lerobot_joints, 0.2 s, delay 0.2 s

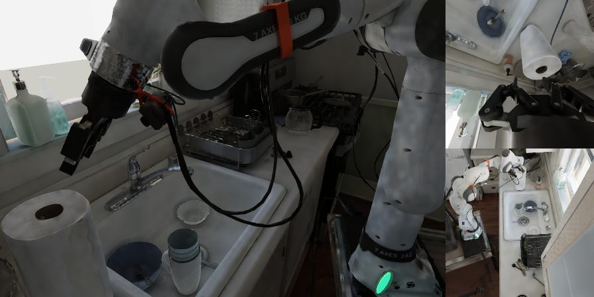R joints -16 3 40 -106 -2 141 9, 649 281 351, 49 22 -84, -31 95 7, 64. Camera 292 621 582, 22 -87 -44, -97 -25 0
{"j1.pos": -16.1, "j2.pos": 3.2, "j3.pos": 40.0, "j4.pos": -105.9, "j5.pos": -2.1, "j6.pos": 141.4, "j7.pos": 8.6, "grip.pos": 75}

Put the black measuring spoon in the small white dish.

{"j1.pos": -19.2, "j2.pos": -8.2, "j3.pos": 36.2, "j4.pos": -118.2, "j5.pos": 8.7, "j6.pos": 140.2, "j7.pos": 12.1, "grip.pos": 59}
